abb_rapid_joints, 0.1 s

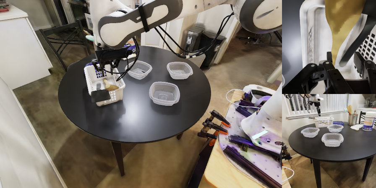R joints 24 44 -4 -71 1 123 46, 738 273 166, 14 1 -99, 41 91 7, 42. Camera 251 613 558, 44 -58 -69, -79 -62 2
MoveAbsJ [23.8,43.9,-4.2,-71.1,0.8,123.2,45.9], vmax, fine, tool0;
g_MoveTo 41.9;

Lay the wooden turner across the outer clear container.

MoveAbsJ [24.5,45.3,-4.7,-70.6,-0.4,124.1,46.4], vmax, fine, tool0;
g_MoveTo 46.4;
